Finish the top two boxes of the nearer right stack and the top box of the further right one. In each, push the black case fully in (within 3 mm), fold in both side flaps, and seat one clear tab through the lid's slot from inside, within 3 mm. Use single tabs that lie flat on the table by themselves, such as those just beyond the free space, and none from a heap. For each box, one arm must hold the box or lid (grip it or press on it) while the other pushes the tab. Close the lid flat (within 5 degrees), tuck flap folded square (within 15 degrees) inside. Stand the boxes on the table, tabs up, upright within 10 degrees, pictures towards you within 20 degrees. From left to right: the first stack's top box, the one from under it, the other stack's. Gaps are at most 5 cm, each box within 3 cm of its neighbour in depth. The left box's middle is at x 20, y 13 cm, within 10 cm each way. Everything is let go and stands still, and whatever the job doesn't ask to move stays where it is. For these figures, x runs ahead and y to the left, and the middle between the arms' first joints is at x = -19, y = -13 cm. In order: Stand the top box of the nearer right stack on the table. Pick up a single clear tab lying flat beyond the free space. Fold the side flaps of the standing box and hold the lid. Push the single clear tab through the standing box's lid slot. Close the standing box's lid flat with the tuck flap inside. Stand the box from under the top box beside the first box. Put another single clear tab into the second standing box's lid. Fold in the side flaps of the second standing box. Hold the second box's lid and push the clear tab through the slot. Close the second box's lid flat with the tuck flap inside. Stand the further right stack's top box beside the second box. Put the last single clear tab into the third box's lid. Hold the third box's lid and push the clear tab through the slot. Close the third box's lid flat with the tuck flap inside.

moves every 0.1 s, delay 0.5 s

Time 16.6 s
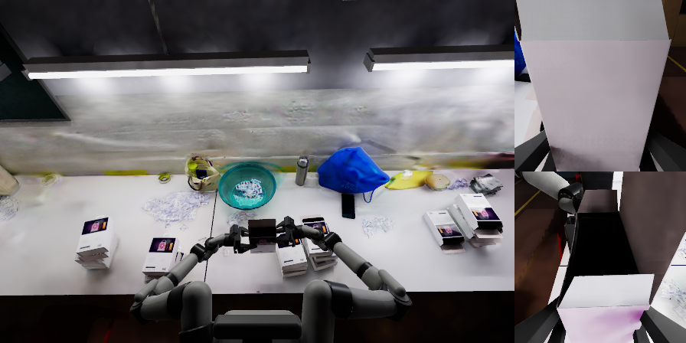C549 R508753378403525501501501600047e598711303 L496762378600506500500501400071e404729305

R486517492 L466552526507518534500
R472532484 L470550526512524535500
R463543478498499500490 L469545527517528534500
R457546476 L469536524523532531500
R457545478 L471530521525535528500
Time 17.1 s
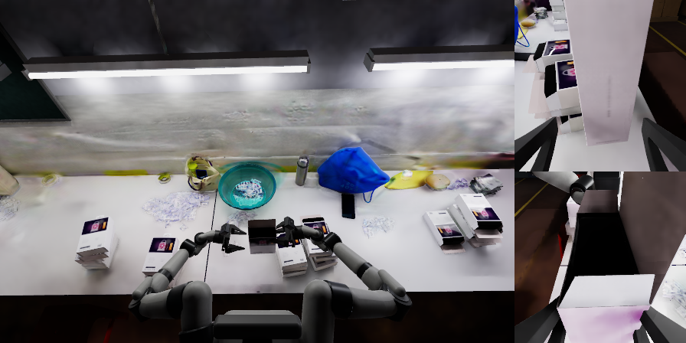C549 R507753378403525501501501600047e597714303 L478774383594531487486504401068e407726310

R452540481499501499490 L472526518526537526500e533483530
R445535482 L472524516526537524500e519490516
R438523484 L478527519527533521500
R434516486 L479534521527528519500
R433513487 L489541511518515511500
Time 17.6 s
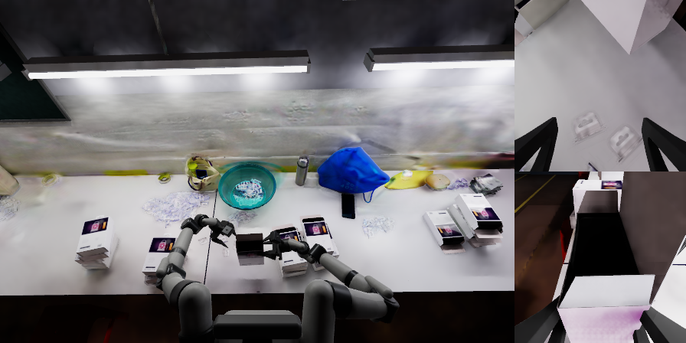C549 R490772368403526500500500600047e591726304 L460798393544585471433510427068e422726327

R433512487 L496540503510503504500
R441512489 L501521503505498500500
R447512489 L502506503
R462509494 L502498504
R474506497 L501499503
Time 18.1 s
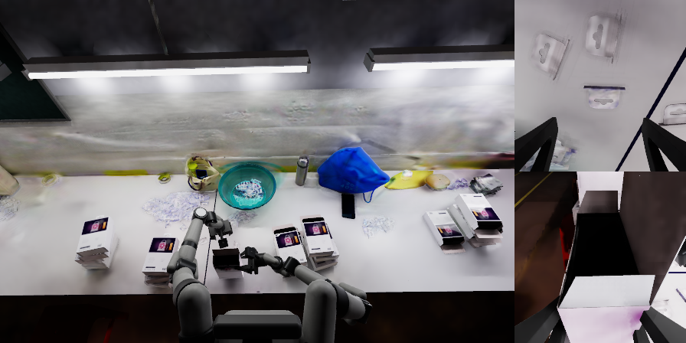C549 R461785359404527500500501600047e576742306 L447813403499600503403500476068e429728331

R482508499
R483509499
R483509498
R483508498
R490507498
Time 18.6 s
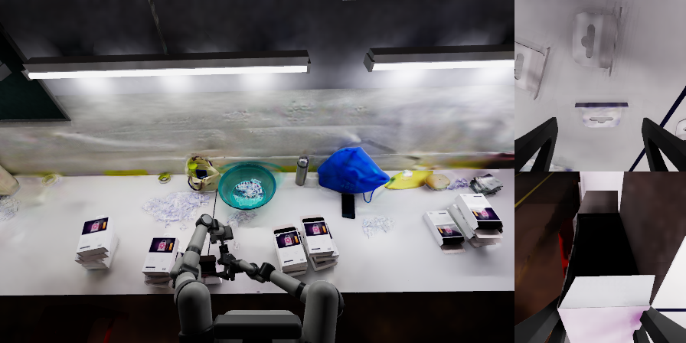C549 R439790355403526500500501600047e559752308 L447818403498600506403500475068e431733328

R497507497
R500506497
R501506498
R501507498
R501507497
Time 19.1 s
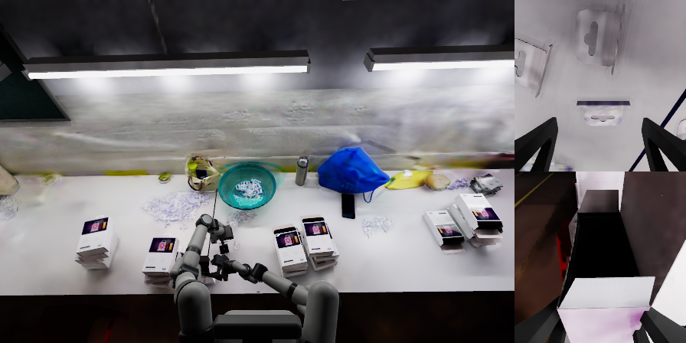C549 R432792356403525500500500600047e553754309 L448818404499600507403501474068e431733328

R501506498
R500506498
R501506498
R501505498
R501505498
R501505498
R502504498499500499527 L499504497
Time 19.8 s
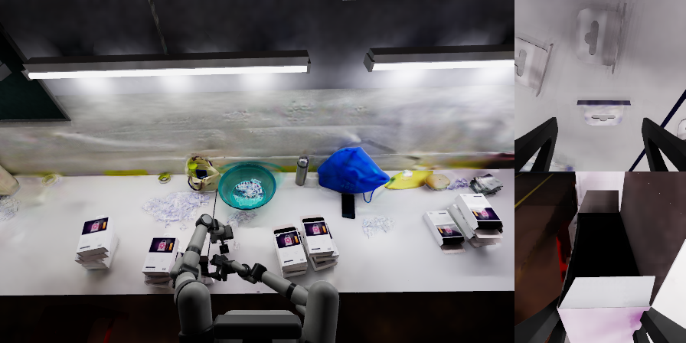C549 R432792356403525500500500600047e552754309 L448818404499600507403501474068e431733328

R502504498499500499527 L497507494
R512499499500500499520 L498513494
R521491503 L498517496
R529480505501500496500 L499514498
R531470508501500491500 L504507500
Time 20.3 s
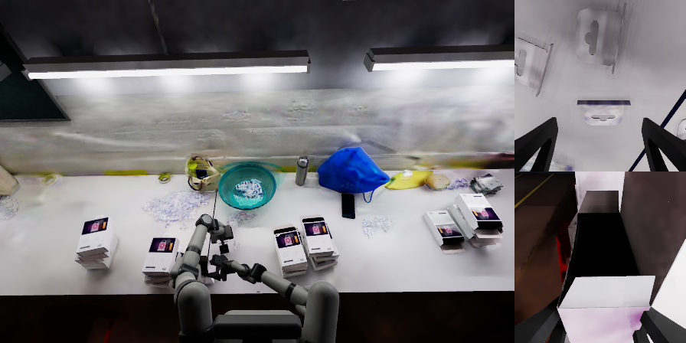C549 R432793355403526500500501600053e553754309 L448818404499600507404501474068e431733328

R522463511502500489500 L504502502
R514467510502500489500 L501501502
R505479505502500494500
R501488502
R500495501
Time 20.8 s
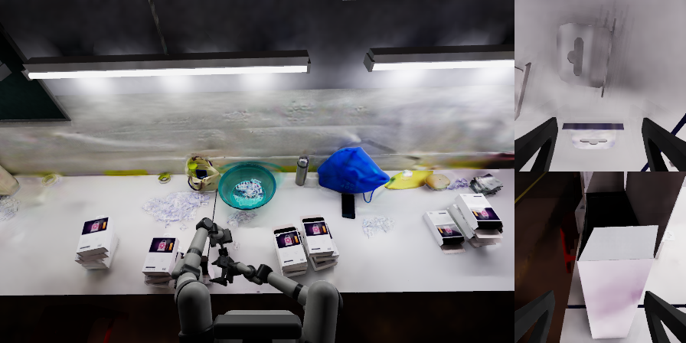C549 R442791354406534499500503600073e560751309 L447825402499600507404501473068e432734328

R500496500
R499495501
R499495501
R500497501
R500497501
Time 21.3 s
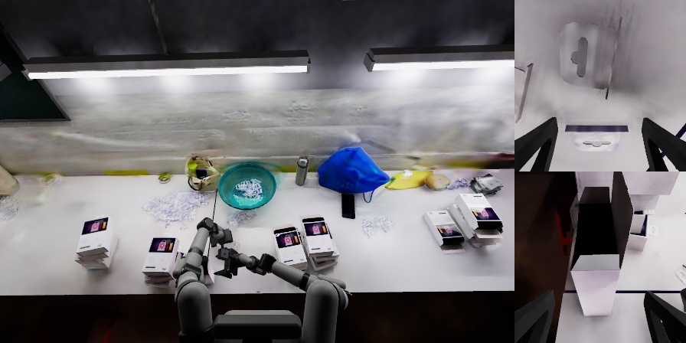C549 R446783357410544500501501600073e566744314 L447825402499600507404501474068e433734329

R500497500
R499497500
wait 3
L500501500
hold
L501502500
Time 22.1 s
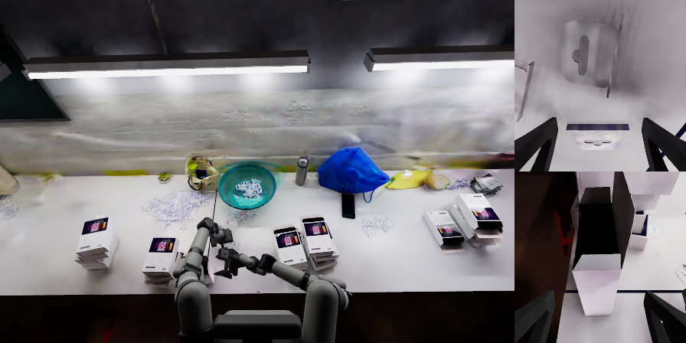C549 R446783357410543500501501600073e566744314 L447825402499600507404501474068e433734329

L501502500
L500502500
L500502500
L500503500
L500502501
L500500500
hold
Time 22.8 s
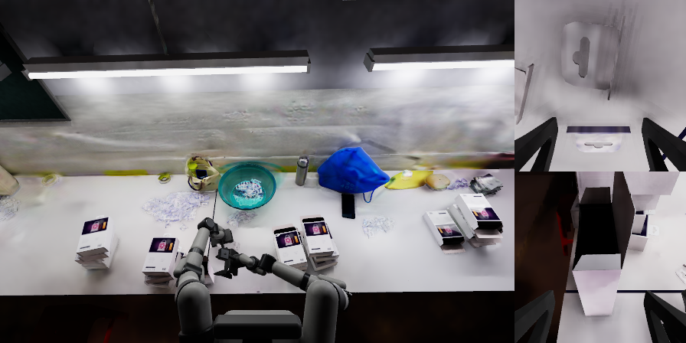C549 R446783357410543500501501600073e566744314 L447826402499600507403501474068e434733329

hold
hold
L499501500500500500472
L499500500500500500472
L499500500500500500484
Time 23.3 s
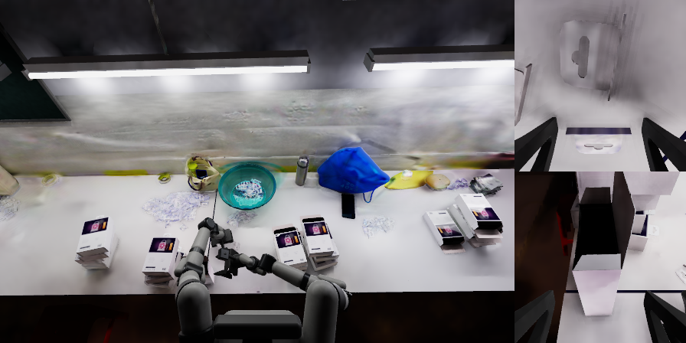C549 R446783357410543500501501600073e566744314 L447826403500600507403501474068e434733330

L500500500500500500491
L500500500500500500491
L500500500500500500491
R494498506500499500471 L496489501499498500490
R489495512500498500471 L491478503499496500490
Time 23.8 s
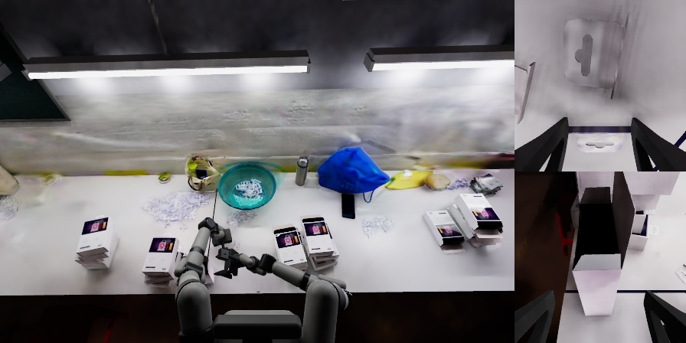C549 R446783357410543500501501600073e566744314 L447826403499600507403501474050e434733330

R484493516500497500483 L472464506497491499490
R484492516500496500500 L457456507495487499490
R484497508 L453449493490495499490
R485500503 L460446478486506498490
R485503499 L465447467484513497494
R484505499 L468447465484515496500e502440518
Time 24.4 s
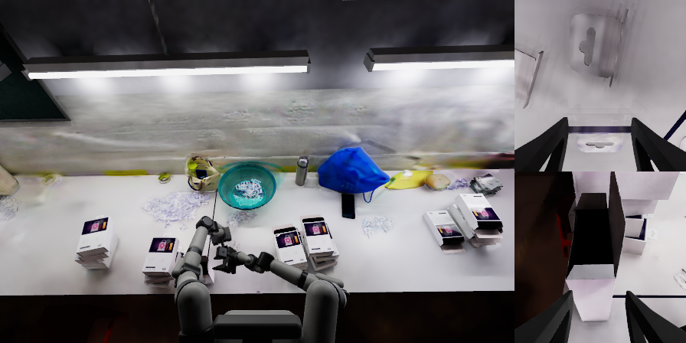C549 R442781360410543499499501600042e563744316 L445819404501600505406503467050e431730330

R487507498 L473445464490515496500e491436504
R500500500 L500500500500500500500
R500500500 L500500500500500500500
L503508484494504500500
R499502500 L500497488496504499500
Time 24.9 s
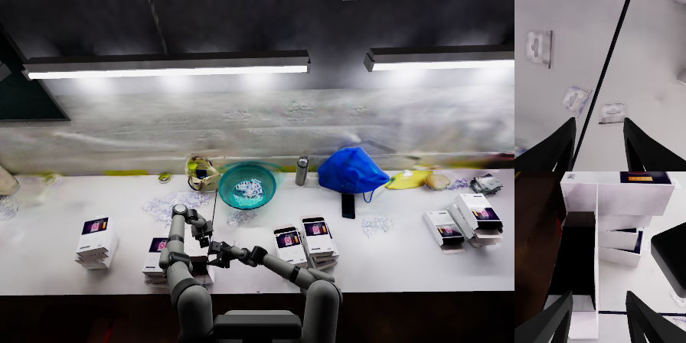C549 R435780363410543497497501600043e556744319 L425795391505598480403500475039e426715334

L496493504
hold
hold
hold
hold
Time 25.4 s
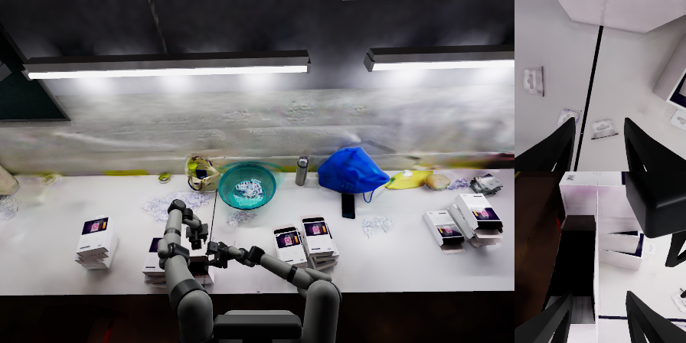C549 R434780363410543497497501600043e554744320 L423791388503597477402498480039e426706336

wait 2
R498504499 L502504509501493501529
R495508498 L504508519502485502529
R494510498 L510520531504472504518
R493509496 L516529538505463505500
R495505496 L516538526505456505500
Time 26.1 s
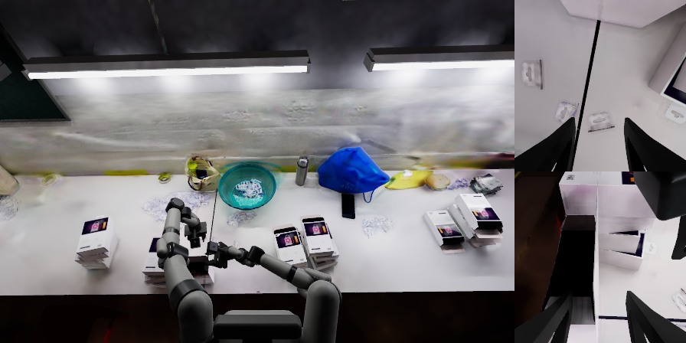C549 R434780363410543497497501600043e554745320 L423790388503597477402499480039e427706337

R497501497 L515540515506452506500
R500498498500500507500 L509532509507454508500
R502495498500500514500 L512525511509458506500
R506496500498501516500 L513520506506469503500
R509499502498501514500 L510516501503478502500
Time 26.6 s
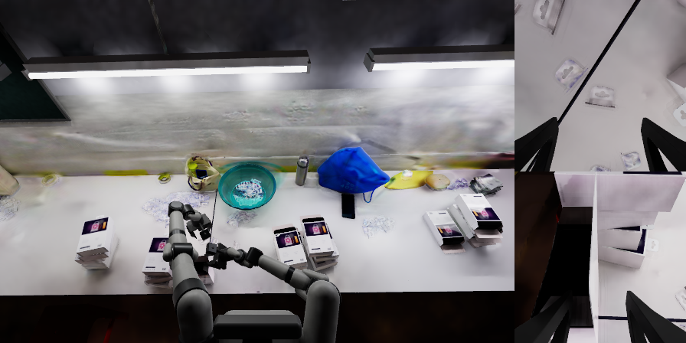C549 R432784363410543497497501600043e552746319 L427801403507599488427497432067e434707340

R505500500499500508460 L504508500502489501500
R503501500499500503460 L501503498500497501500
R502500501500501501470
R502499502500501501491
R502500501
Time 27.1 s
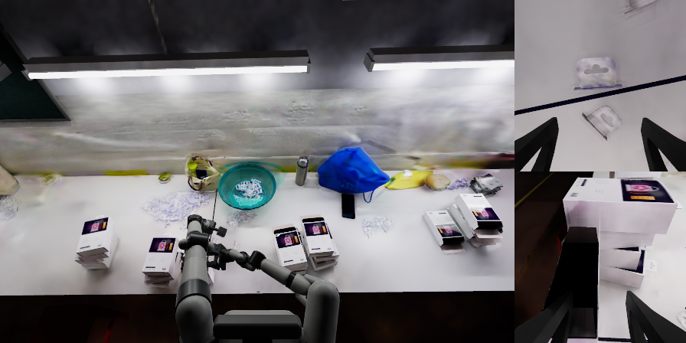C549 R432780362403524496496500600043e552749315 L429814407500600502483502401067e445701344

R502500502
R502500501
R502500501
hold
R501501501
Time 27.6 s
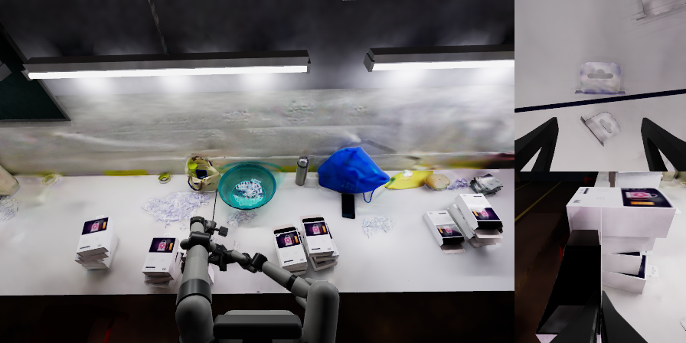C549 R432781362402521496496501600002e552751314 L430815407500600503485502401067e446701345

hold
R501504501
R501507501
R500505500
R499505498
R498504497
R498504497
R499504498
